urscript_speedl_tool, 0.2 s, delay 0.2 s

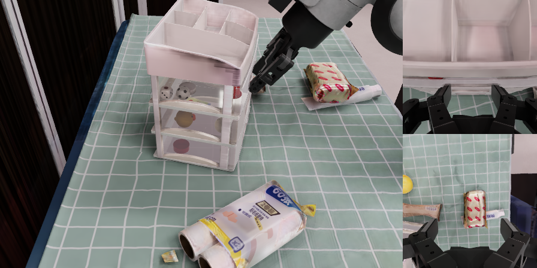R 298 174 856, -4 100 1, 100 4 -7, 85. L 106 351 599, -52 84 13, 23 0 97, 56. Camera 497, 1 63 78, 100 -1 0

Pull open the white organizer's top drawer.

speedl(in_tool([0.000, 0.000, 0.000, 0.00, 0.00, 0.00]), a=5) # right
rq_move(0) # right
speedl(in_tool([-0.104, 0.001, -0.067, 0.00, 0.00, 0.00]), a=5) # left
rq_move(78) # left
